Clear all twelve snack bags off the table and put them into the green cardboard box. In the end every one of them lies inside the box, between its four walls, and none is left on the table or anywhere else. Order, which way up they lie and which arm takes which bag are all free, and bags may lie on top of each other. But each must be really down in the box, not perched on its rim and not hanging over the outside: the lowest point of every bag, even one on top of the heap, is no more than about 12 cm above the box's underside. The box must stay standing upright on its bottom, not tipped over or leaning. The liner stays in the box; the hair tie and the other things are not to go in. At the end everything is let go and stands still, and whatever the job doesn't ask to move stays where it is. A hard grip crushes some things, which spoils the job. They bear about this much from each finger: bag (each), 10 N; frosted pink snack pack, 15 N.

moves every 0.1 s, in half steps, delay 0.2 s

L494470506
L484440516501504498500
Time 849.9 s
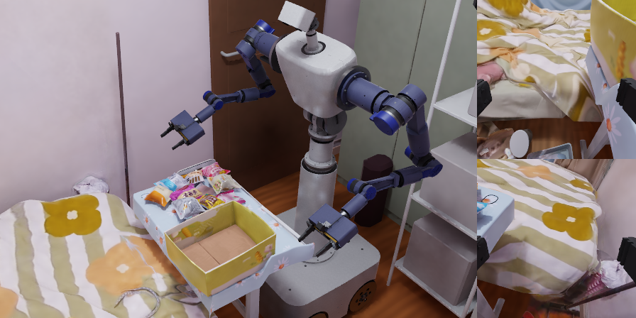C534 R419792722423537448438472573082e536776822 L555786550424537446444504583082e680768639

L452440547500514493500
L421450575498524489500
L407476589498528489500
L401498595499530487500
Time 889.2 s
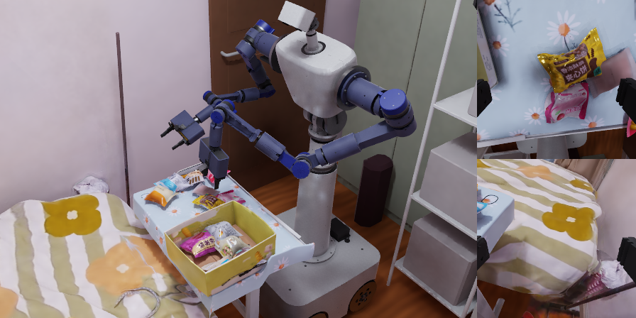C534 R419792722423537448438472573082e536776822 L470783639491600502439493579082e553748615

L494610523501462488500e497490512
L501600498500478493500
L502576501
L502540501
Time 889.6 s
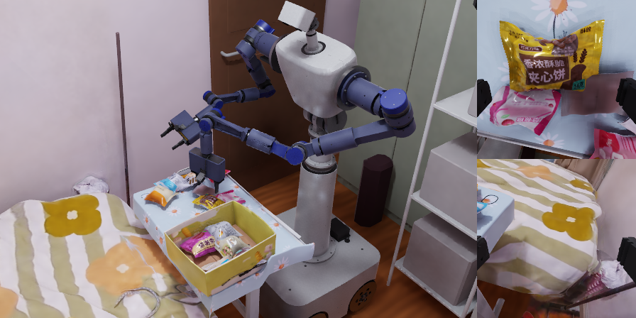C534 R419792722423537448438472573082e536776822 L468805646500600500417500556082e551743623

L503510499
L500500500
hold
hold
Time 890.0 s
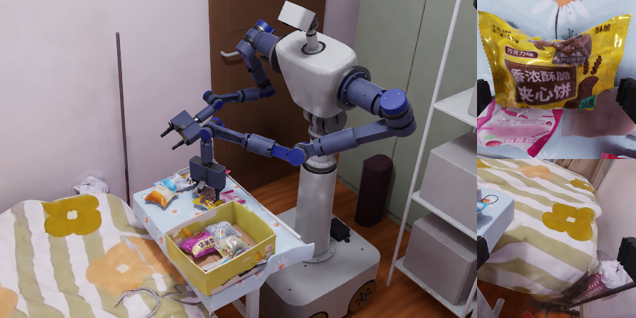C534 R419792722423537448438472573082e536776822 L468809646500600500417500556082e552744624

L499522497
L499544494
L499542497
L500534500
L500518500
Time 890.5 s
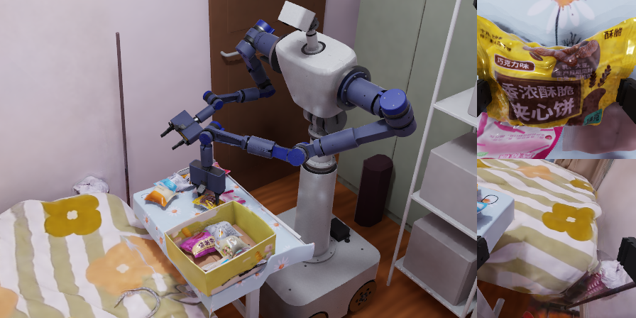C534 R419792722423537448438472573082e536776822 L468815645500600500417500556082e552745624

L500506500e497496491
Le497496491
hold
hold
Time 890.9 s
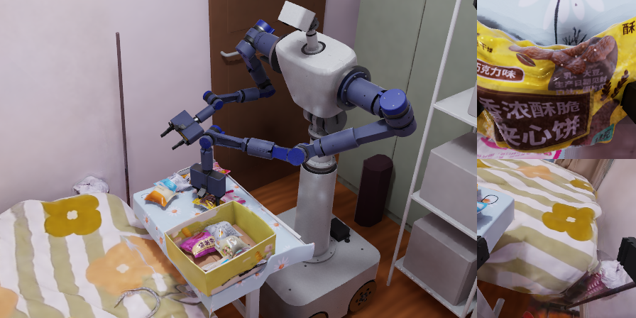C534 R419792722423537448438472573082e536776822 L468818646500600500418500557082e552745624

hold
hold
hold
L500498500500500500480
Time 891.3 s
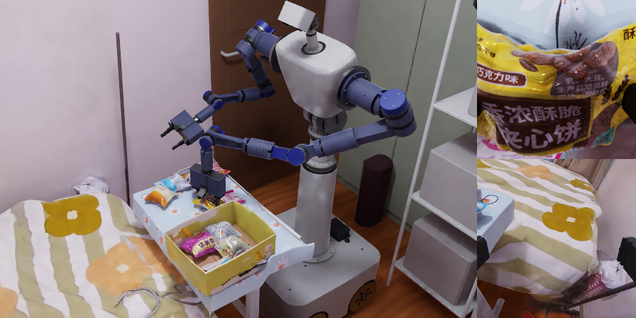C534 R419792722423537448438472573082e536776822 L468818646500600500418500557082e552745624

L499498502500500500480
L500498500500500500490
hold
L500474500
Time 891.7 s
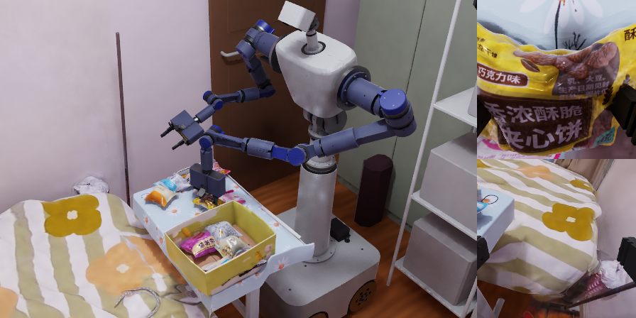C534 R419792722423537448438472573082e536776822 L467817646500600500418500557065e552744623

L500450500e490488472
L500412493e484482458
L502386482
L502388475
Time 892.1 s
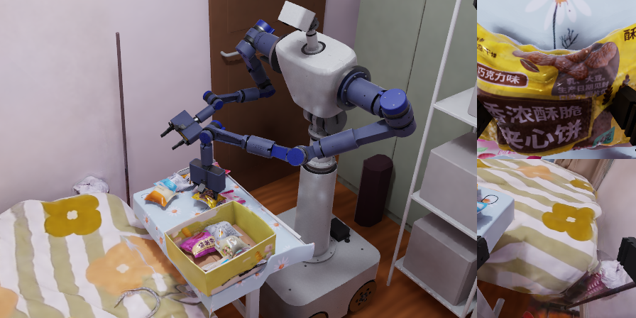C534 R419792722423537448438472573082e536776822 L468807646500600500418500557064e551743620

L504400469
L503448481
L499488494e494492487
Le497494491
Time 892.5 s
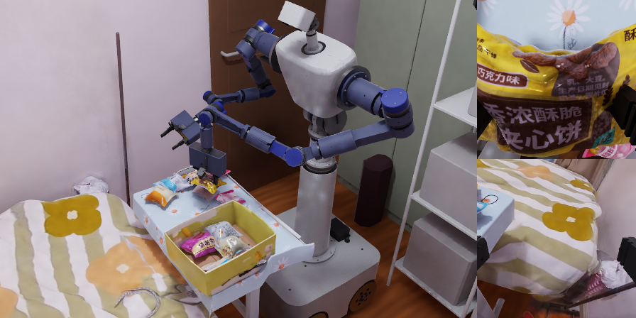C534 R419792722423537448438472573082e536776822 L469788641500600500418499557064e548739613

hold
hold
hold
L508478488
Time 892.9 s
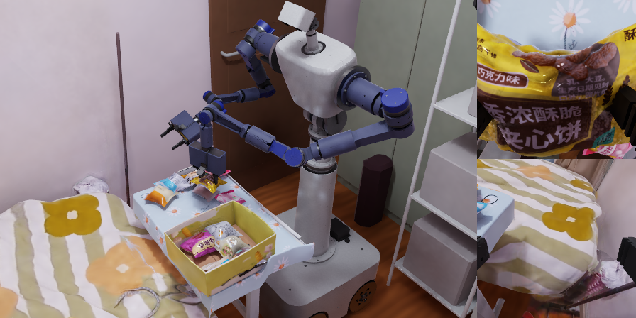C534 R419792722423537448438472573082e536776822 L469788641500600500418500557064e548739611

L516454477
L538460439500508500500
L558474409500514500500
L565490399500516500500
L568498394500520500500e547540404
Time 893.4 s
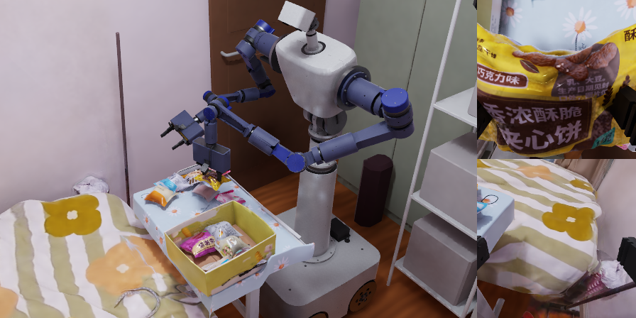C534 R419792722423537448438472573082e536776822 L478779626499600500422499563064e552743599

L569500392500520500500e550532403
L570500391498520499500
L567502396498520499500
L567506396500518500500
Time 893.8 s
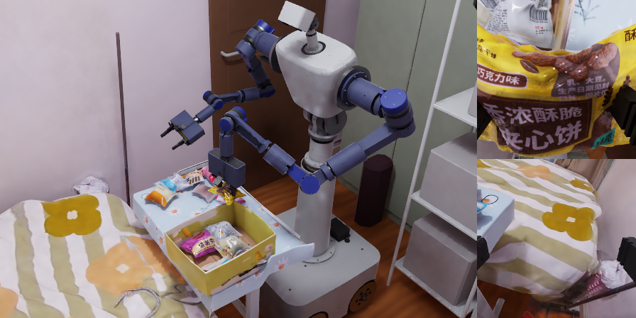C534 R419792722423537448438472573082e536776822 L491779607499600500432500573064e562751583

L558546413500514500500
L547582430501510498500
L525604462e566532469
L509618489e550532493
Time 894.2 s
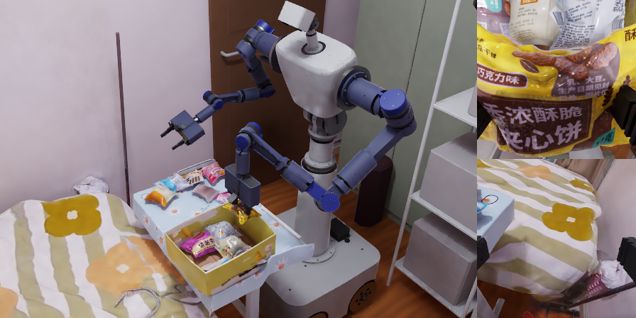C534 R419792722423537448438472573082e536776822 L503787588499600500441499581064e575757571

L506604499
L503582502
L503554499
L503536499
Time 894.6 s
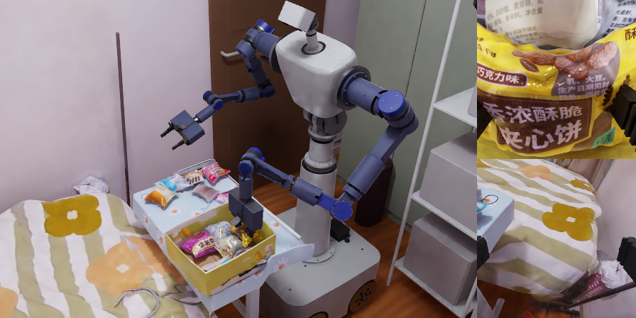C534 R419792722423537448438472573082e536776822 L503808587499600500441499581064e584763569

L500518500
L502504501
hold
hold
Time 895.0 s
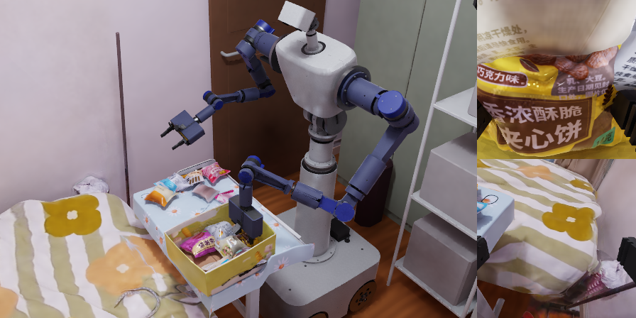C534 R419792722423537448438472573082e536776822 L504813586500600500441499581064e586764570

L500480500500500500518
L500458500500500500518
L497420501499508502508
L499392502499514502500
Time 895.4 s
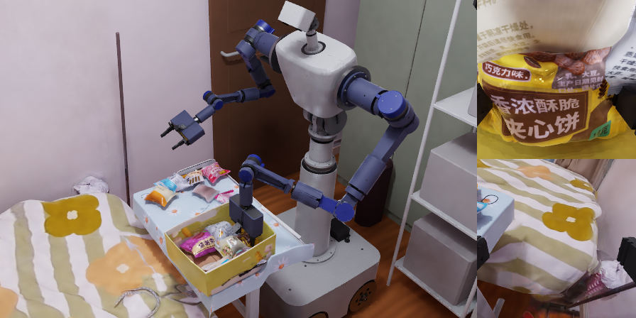C534 R419792722423537448438472573082e536776822 L504809586500600500441500581081e584763569

L492384519499534504500
L488386536503552507500
L481416572503560507500
L475450599502564508500
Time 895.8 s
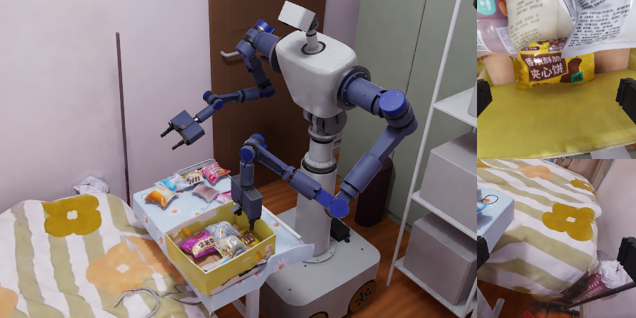C534 R419792722423537448438472573082e536776822 L503786590497600501463498593081e577756567

L475482610502568508500
L476506604502566508500
L478514605503566507500
L478516605503566507500
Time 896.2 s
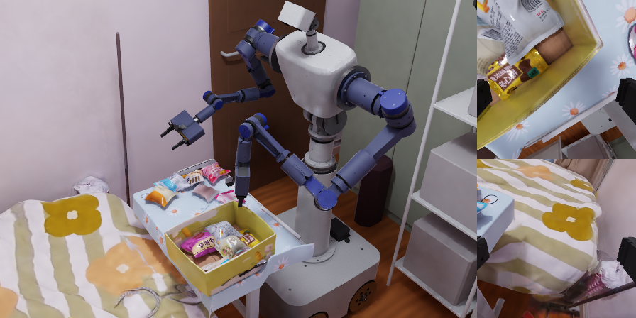C534 R419792722423537448438472573082e536776822 L498780612492600505513496599081e568751571

L477518607502568508500
L477518610502568508500
L477536607503564507500
L477556607503564507500
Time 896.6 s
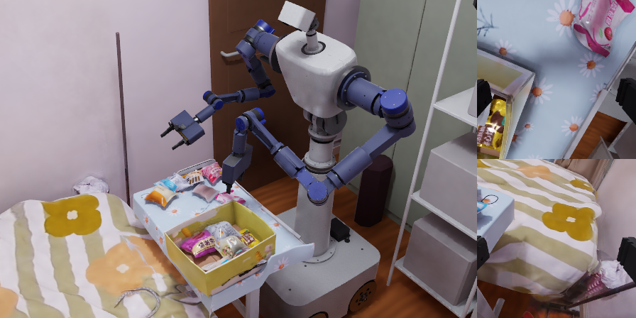C534 R419792722423537448438472573082e536776822 L493784634491599510561497579081e563750579

L483580580501552506500
L488598557501542506500
L496586531501522503500e517532528
L502570511e519530522
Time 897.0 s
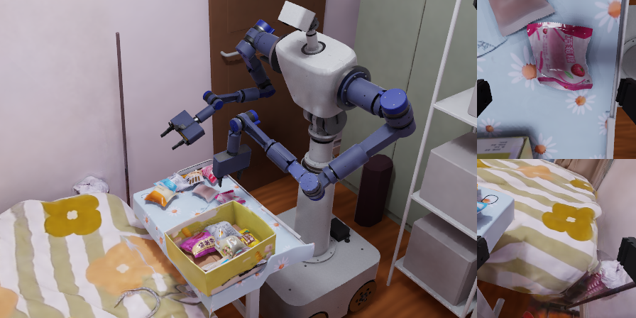C534 R419792722423537448438472573082e536776822 L489800652491598515588500547081e560750587

L503538507
L502508501
hold
hold
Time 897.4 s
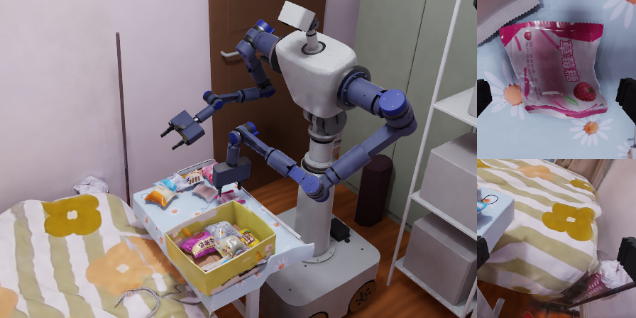C534 R419792722423537448438472573082e536776822 L489810654492599515589500546081e562754591

L501524506500504500500
L501550510
L501550506
L501542503
L502522501
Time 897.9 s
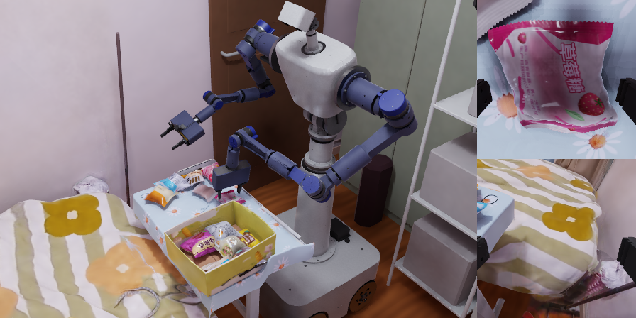C534 R419792722423537448438472573082e536776822 L489817655492598515590500545081e563756591

L503504499
hold
hold
hold
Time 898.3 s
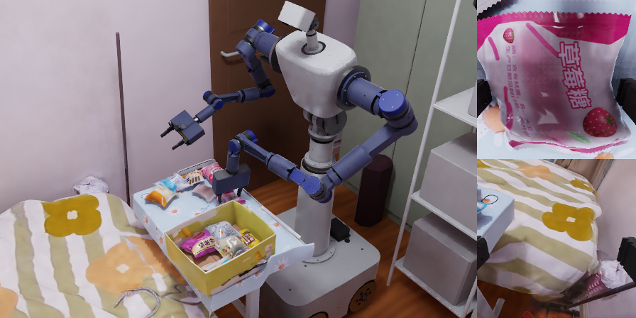C534 R419792722423537448438472573082e536776822 L489820655492598515590500545081e564757592

L500500500500502500478
L500500500500502500478
L500498500500500500489
hold
L500472500
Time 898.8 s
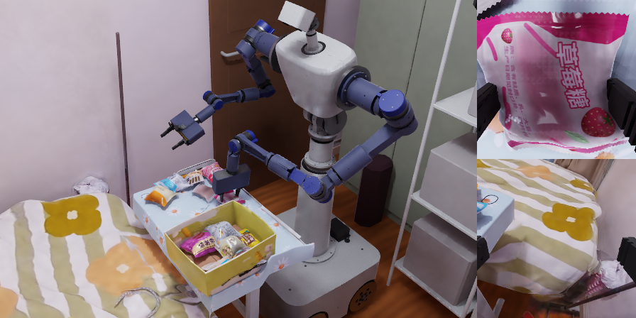C534 R419792722423537448438472573082e536776822 L489820655492598515590500544062e564756592

L500444500
L497404493
L497374486
L496376478
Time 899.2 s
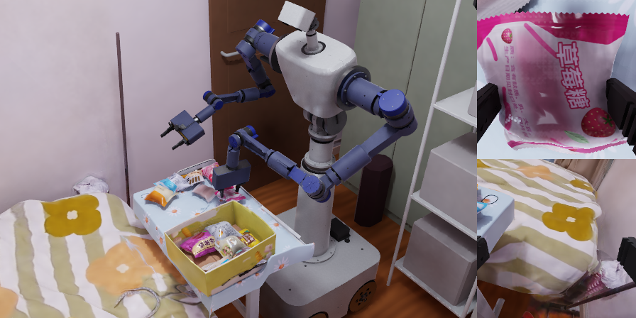C534 R419792722423537448438472573082e536776822 L489805654492599515590500544062e561752590

L496392473e477468492
L497442483e488486499
L498488499
hold
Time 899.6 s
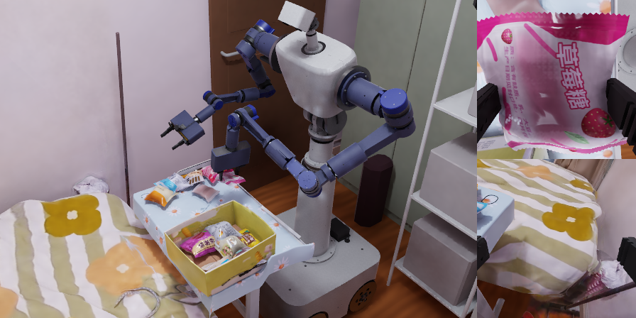C534 R419792722423537448438472573082e536776822 L488787650492598515590501544062e557747588

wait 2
L496478481
L493458464
L483462421500496500500
L477476386500494500500
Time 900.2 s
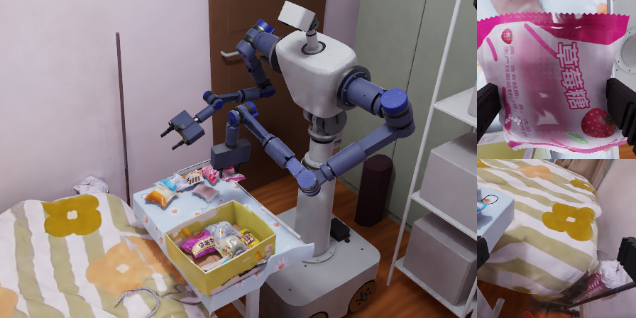C534 R419792722423537448438472573082e536776822 L488783647492598515590500544062e557745585

L477490372500492500500
L478498370500492500500
L477502372500492500500
L476500374500492500500
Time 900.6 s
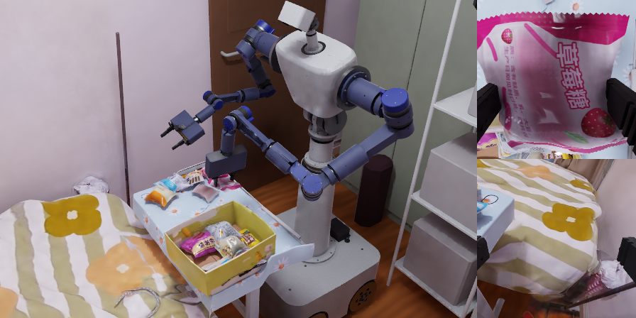C534 R419792722423537448438472573082e536776822 L483780621491598515588500548062e560742574

L476500374500492500500e515488462
L476500374500492500500e512486467
L476506374500492500500
L475510371500492500500
